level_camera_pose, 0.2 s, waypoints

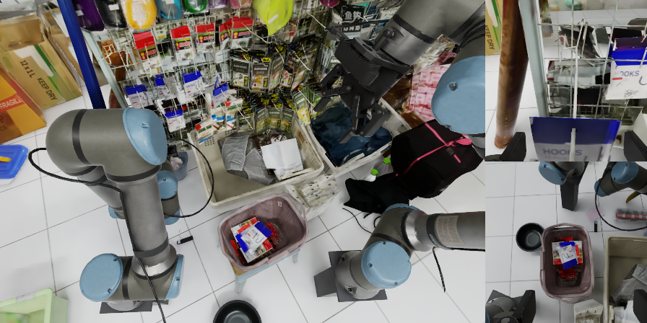R 188 441 352, -40 90 -18, -41 0 91, 87. L -331 892 588, -34 50 80, 92 0 39, 87. Camera 1367, 1 86 51, 100 -1 0
R547610338460590482459500591087 L417723397466550580592500539087

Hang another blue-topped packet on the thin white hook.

L418721396466550579592500540087
